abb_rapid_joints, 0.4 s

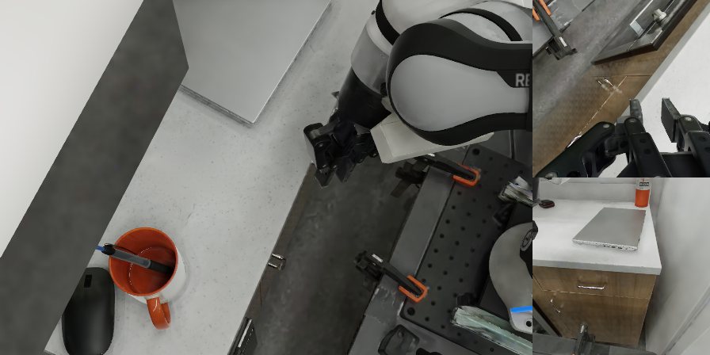R joints 0 -34 -7 -167 31 130 14, 327 51 280, 8 45 -89, 64 66 39, 21. Camera 294 311 1058, 13 -27 -95, -90 -43 0
MoveAbsJ [0.0,-34.2,-7.4,-167.1,30.8,130.2,13.9], vmax, fine, tool0;
g_MoveTo 21.2;

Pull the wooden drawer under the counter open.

MoveAbsJ [-2.0,-24.1,-17.1,-167.4,36.4,134.3,3.3], vmax, fine, tool0;
g_MoveTo 21.7;
